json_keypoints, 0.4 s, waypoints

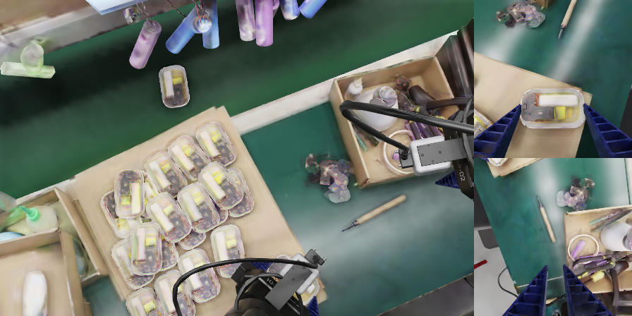R 227 -211 156, 5 20 -98, 97 -23 0, 24. L 170 39 35, 29 -58 -76, -90 -44 0, 87. Camera 146 146 879, 29 -12 -95, -38 -93 0
{"right": {"points": [220.8, -235.9, 273.8, 205.5, -206.4, 156.4, 247.9, -216.3, 156.5]}, "left": {"points": [135.6, 108.1, 126.4, 122.3, 15.1, 34.5, 218.1, 62.4, 35.0]}}

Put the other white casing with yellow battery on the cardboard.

{"right": {"points": [220.7, -235.8, 273.8, 205.6, -206.4, 156.4, 247.8, -216.3, 156.5]}, "left": {"points": [135.8, 108.4, 120.4, 124.8, 16.7, 28.5, 215.8, 61.6, 28.8]}}
